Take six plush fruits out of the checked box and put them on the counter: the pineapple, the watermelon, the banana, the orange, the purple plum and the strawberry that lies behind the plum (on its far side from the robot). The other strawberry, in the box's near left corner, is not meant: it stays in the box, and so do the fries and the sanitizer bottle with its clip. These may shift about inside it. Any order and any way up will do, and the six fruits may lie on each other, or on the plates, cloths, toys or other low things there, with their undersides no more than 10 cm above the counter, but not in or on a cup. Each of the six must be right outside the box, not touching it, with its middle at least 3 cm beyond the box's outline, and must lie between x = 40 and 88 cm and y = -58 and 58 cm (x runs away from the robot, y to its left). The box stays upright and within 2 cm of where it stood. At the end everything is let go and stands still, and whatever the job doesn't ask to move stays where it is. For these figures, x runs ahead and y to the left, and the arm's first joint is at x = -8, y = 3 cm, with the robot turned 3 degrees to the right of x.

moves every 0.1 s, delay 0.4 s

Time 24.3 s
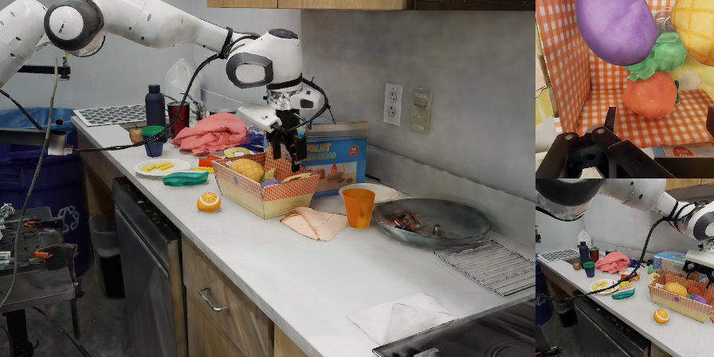C518 R513603593503597522446483582080e393514568

R505501502501500497500
R504501502
R504501502
R504501502
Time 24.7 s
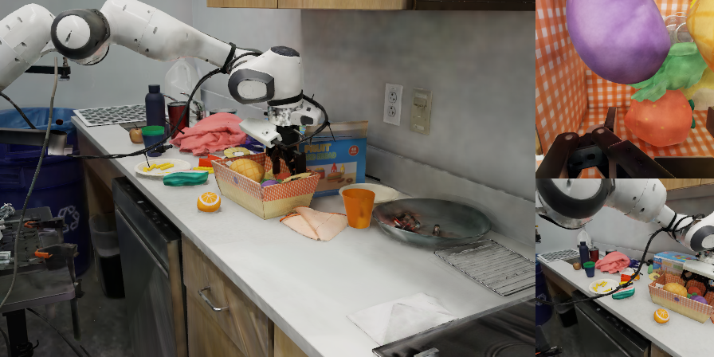C518 R513612593502598521446484582080e394518569

R503501502
R502501502
R500502503
R499502503
R498501502
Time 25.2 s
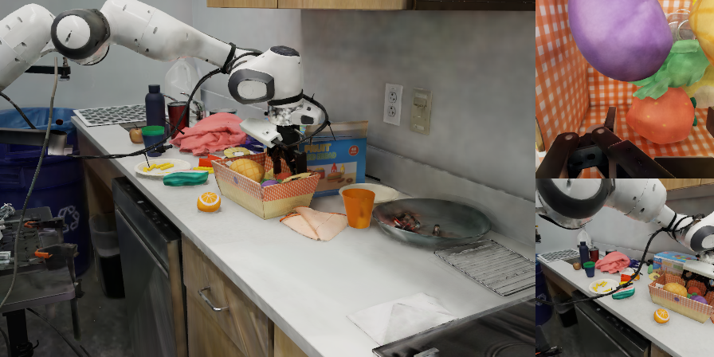C518 R514612593503598521446484583080e394518569

hold
R499498500
R499497500
R499497500
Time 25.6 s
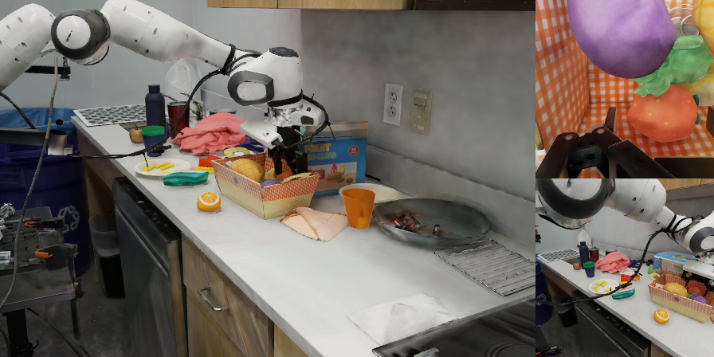C518 R514613594504598521446485582080e394518570

R499497501
R499498500
hold
hold
hold
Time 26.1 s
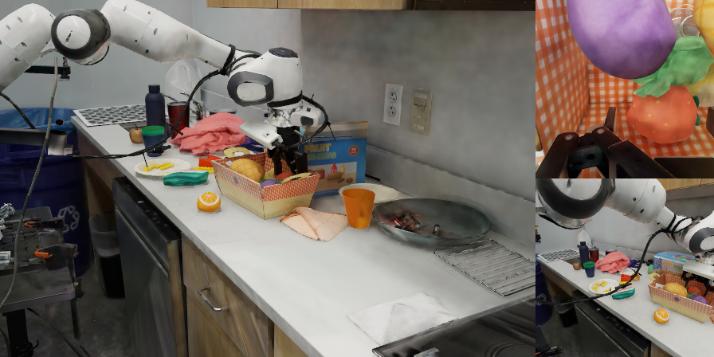C518 R514613594504598521445485582080e394518570

hold
hold
R500500500500500500460
R500500500500500500460
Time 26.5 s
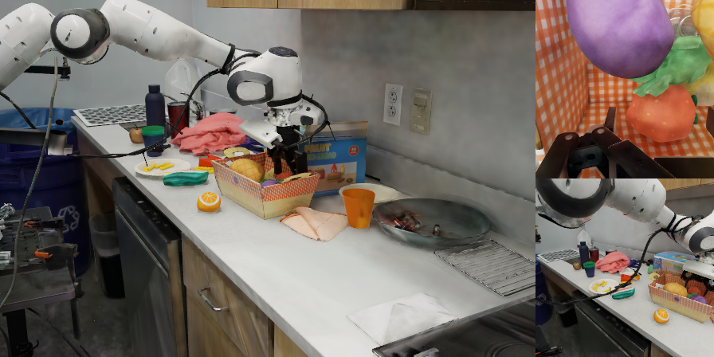C518 R514612594504598521445485582080e394518570

R500500500500500500460
R500499500500500500460
R500500500500500500460
R500500500500500500460
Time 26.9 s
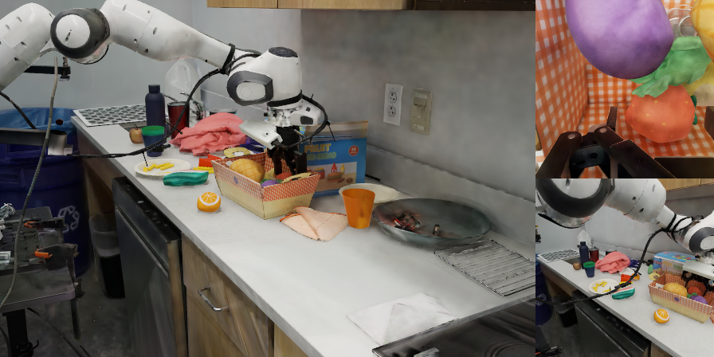C518 R514612594504598521445484582073e394518570

R499489497500500499460
R498477494500500498460
R497457490500501496490
R495442486500501495490
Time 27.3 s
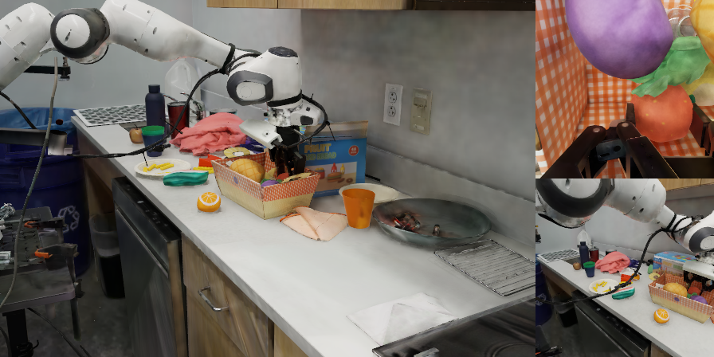C518 R514612594504598521445484582050e394517569

R486436478499501494490
R478437473498501494490
R458455462497501497490
R441472453495500499490
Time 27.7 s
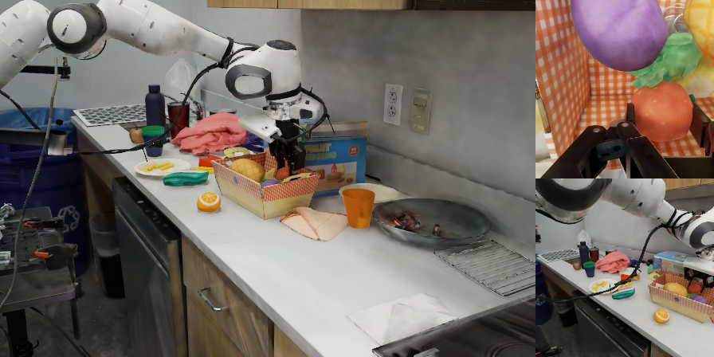C518 R514606593507597522445485582050e392513569

R428489446494500500490
R420497443494500501490
R418505445494500501490
R419510447494499500490
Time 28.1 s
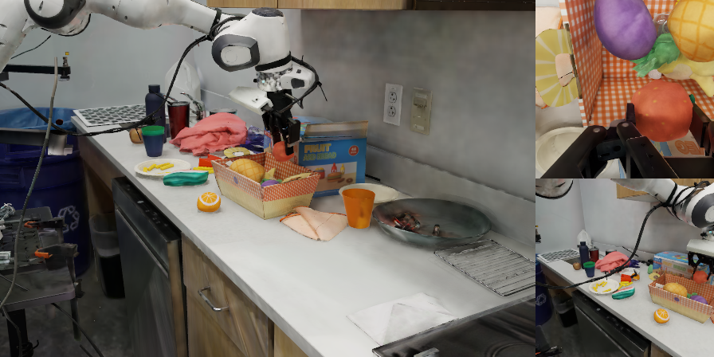C518 R509588585512596524445486583050e383500566

R435526458494499500490
R451541469495499500490
R477554484494499499490
R498562494494499499490
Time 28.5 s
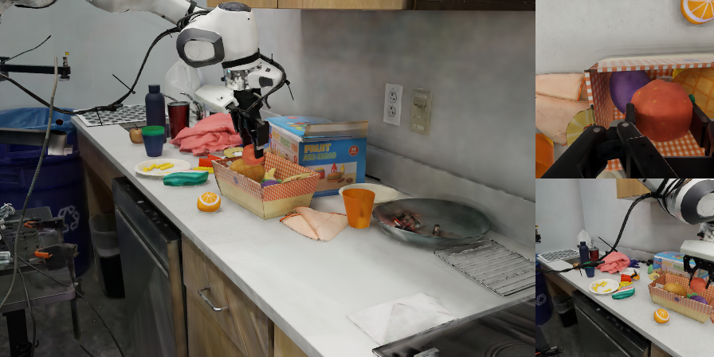C518 R486588567510597520446488583049e368485560

R511558500495500499490
R518554503497500499490
R520545501497500498490
R520537499498500498490
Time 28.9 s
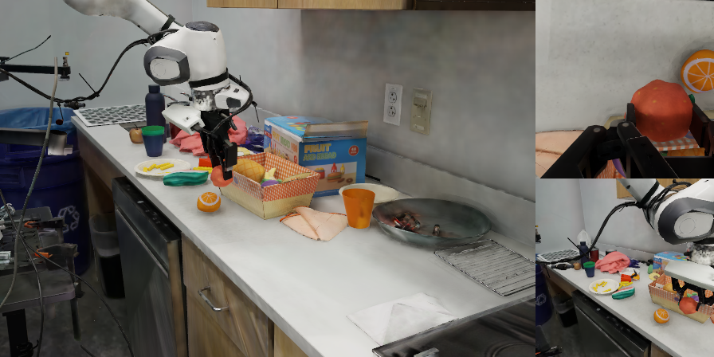C518 R473599561508598518446489583049e362481558

R516522496
R513510495
R514502495499500497525
R514499496499500497525
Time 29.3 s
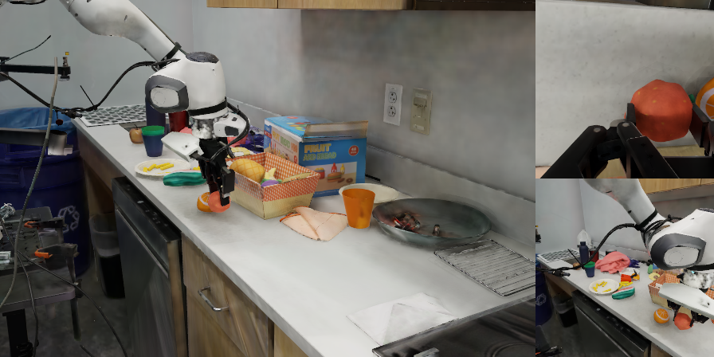C518 R472615562507599515446491583049e368485561

R514499496500501497525
R513499497500501498518
R513499497500501498509
R513499497
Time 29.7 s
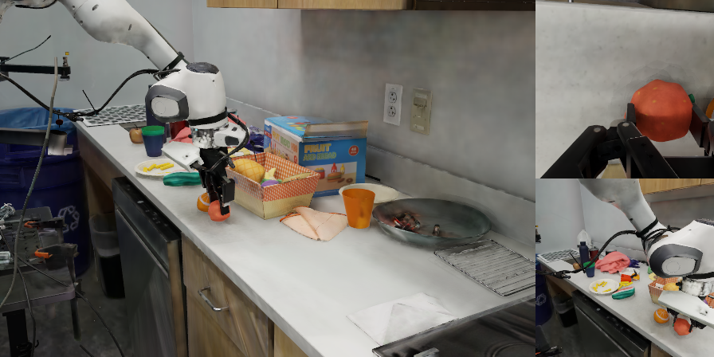C518 R472619561507599515445492583056e371487562

R512500498
R511500499
R509501500
R506502500
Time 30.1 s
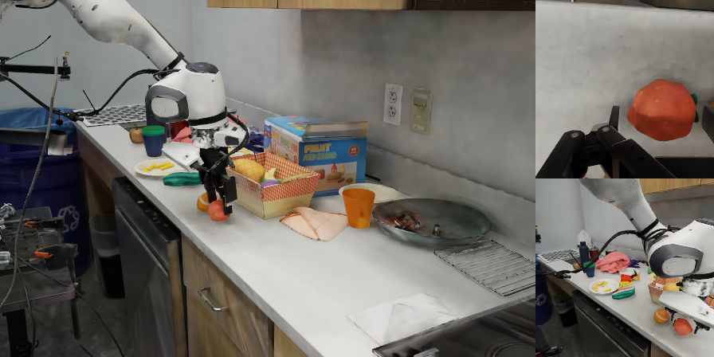C518 R472619561508599515446492584074e371487561

R503503500
R501502500
hold
hold
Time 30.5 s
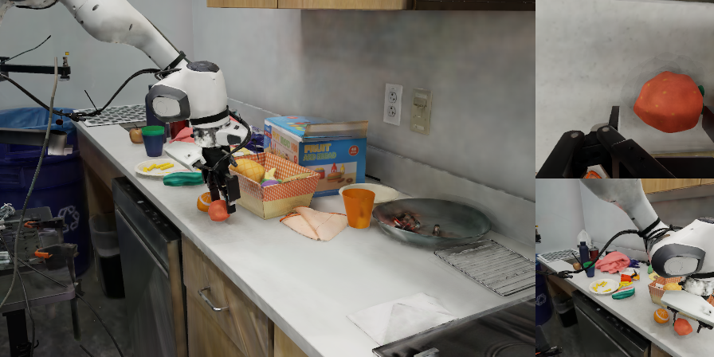C518 R474618560509598515446493584075e371487561

hold
hold
hold
hold
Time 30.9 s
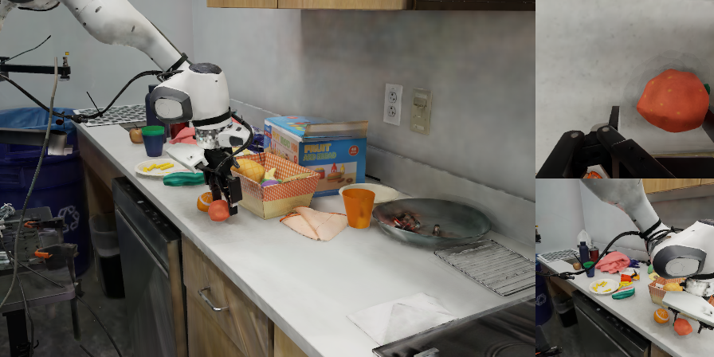C518 R475619560509599514446493584075e372488561

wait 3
R498488499
R497477497
R496455498500505500514
R494437498499509500514
R495425505498521501512
R495420514497530501500
R500433533496538500500
R505449548496541500500
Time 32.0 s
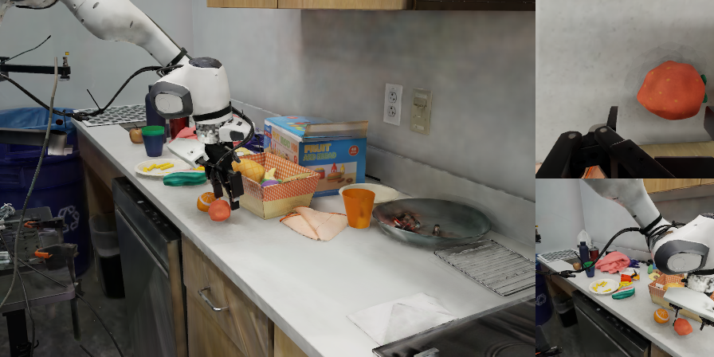C518 R476614560510598515447493585082e370486561

R511473561496540500500
R517491566496538501500
R520504562495536501500
R525512556494535501500
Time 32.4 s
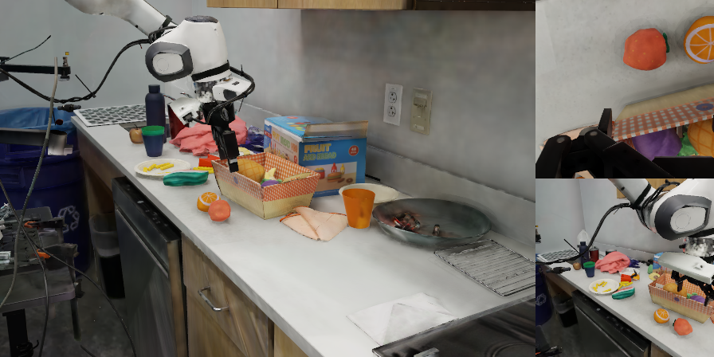C518 R478592565515598511474493596088e360480560

R524516541493530501500
R522516529492524500500
R517511513493516500500
R512506502493509500500
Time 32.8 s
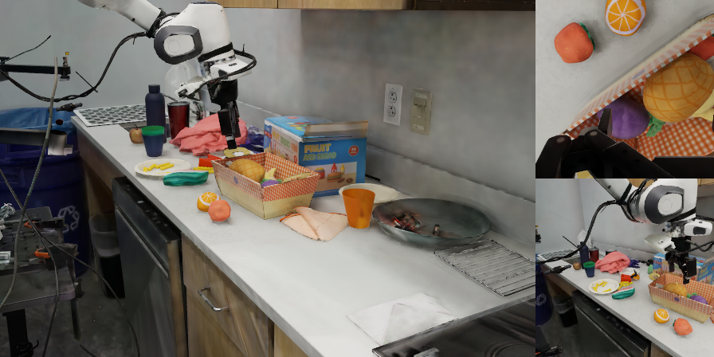C518 R481586587518598506511492599088e359480566

R508501495494505500500
R505499493495503500500
R503499494495502500500
R501500495495502500500
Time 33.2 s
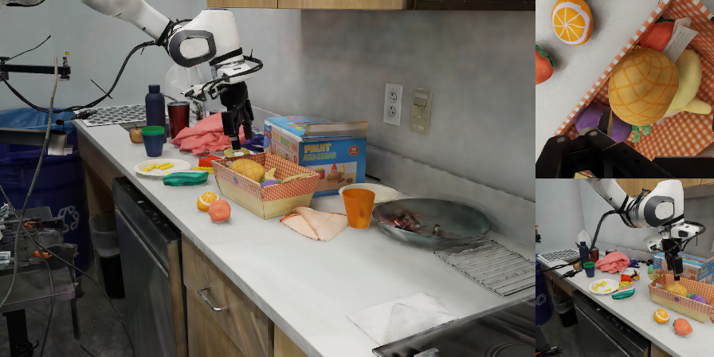C518 R486590598517598500533494594088e364485574

R501501498496501500500
hold
hold
hold
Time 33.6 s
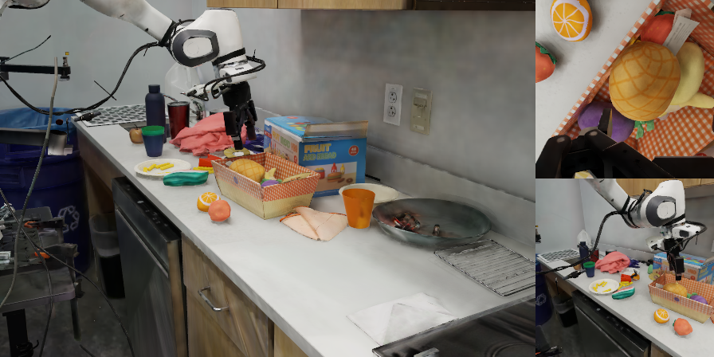C518 R487590597517598498535496594088e365486575

hold
hold
hold
hold
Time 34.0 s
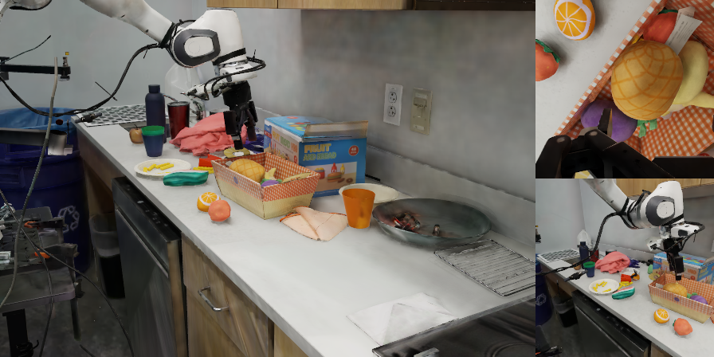C518 R487590597517598495536498593088e365487577

hold
R500509499498503504500
R502519499496505507500
R504527498495506508500
R508532498495506507500
R510533498496504505500
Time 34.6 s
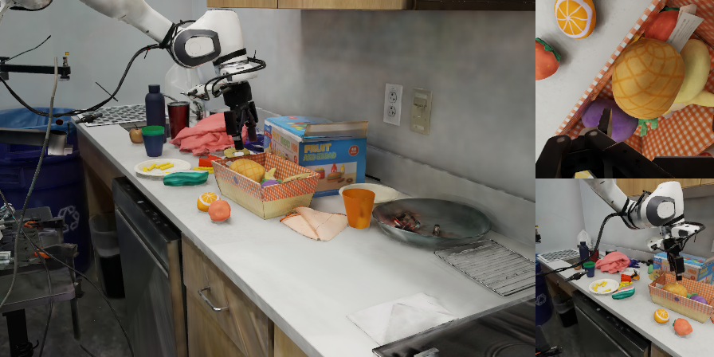C518 R487590596517598495536499593088e366488577

R510532497498503503500
R509528498
R508525499
R506517501503501500500
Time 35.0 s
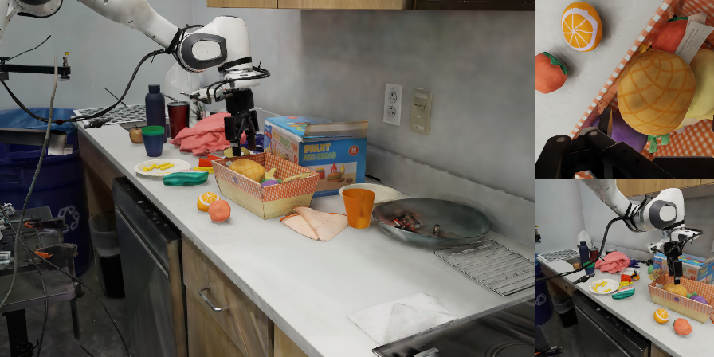C518 R487598595508599488541507591088e369492580

R505510503504501499500
R505506505505501499500
R505504506505501498500
R505504506505501499500
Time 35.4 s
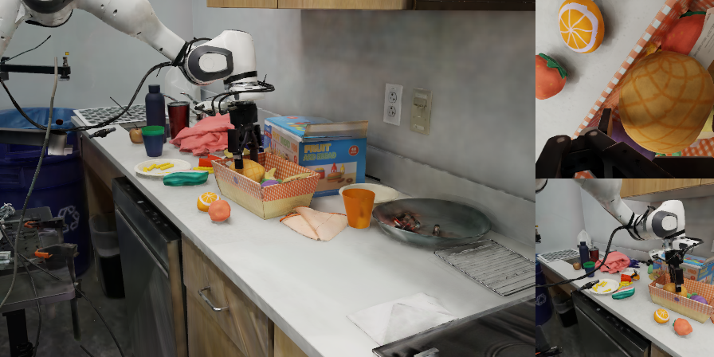C518 R488605593506599484541512590088e373496583

R504504506505501499500
R504504506505501499500
R504504505504500499500
R503503503
R501502502
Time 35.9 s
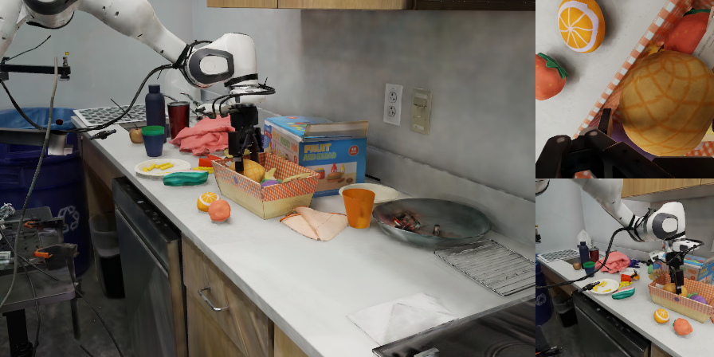C518 R488606593506599484541512590088e374497583

hold
hold
hold
hold
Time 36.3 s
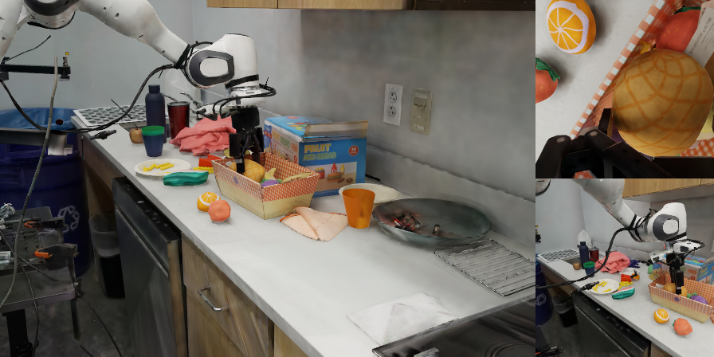C518 R489606594507599488543508590088e374497582

hold
hold
R500499499500500500460
R500499499500501500460
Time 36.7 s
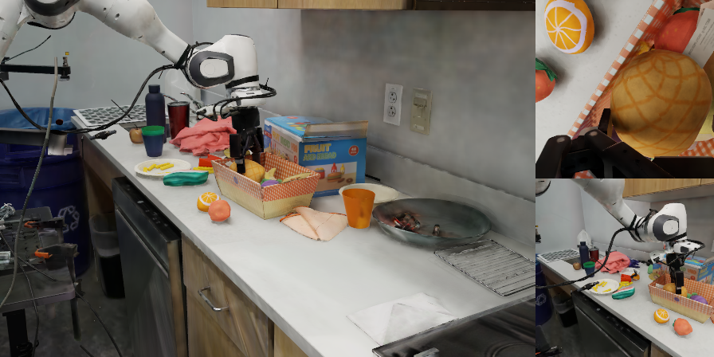C518 R489607595507599488542508591088e374497582

R500499499500501500460
R499499500500500500460
R499500500500500500460
R499500500500500500460
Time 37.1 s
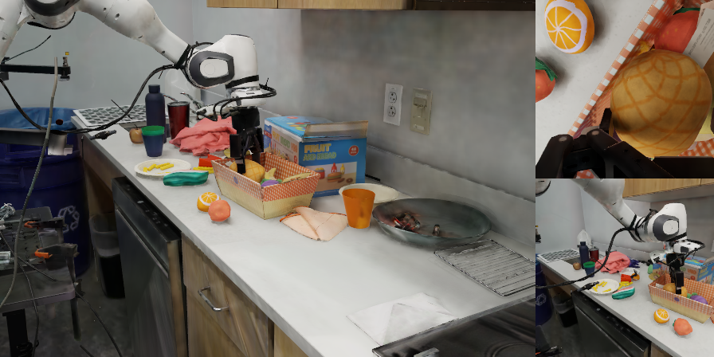C518 R489607595507599488542508591081e374497582

R497488501501500500460
R495476501502500499490
R491456501504500499490
R487439501505500499490
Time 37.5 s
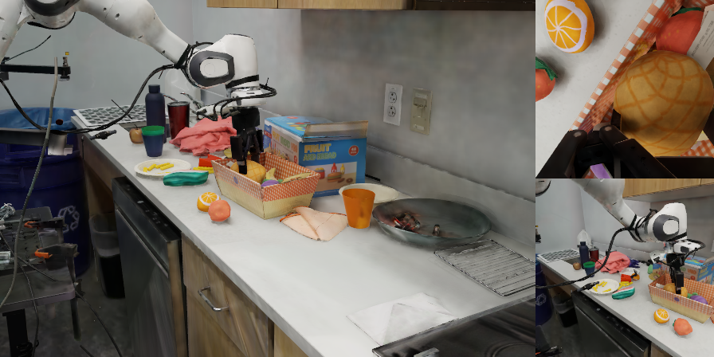C518 R489607595507599488542508591072e374497582

R485435481505500500490
R483439462504500501490
R487459437503499501490
R490479421
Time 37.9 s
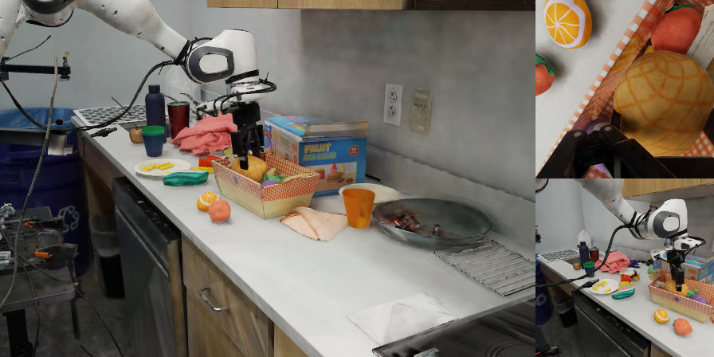C518 R490599596509599491542504591072e372494580

R493494412501499503490
R496501411501499503490
R499502414
R501500417
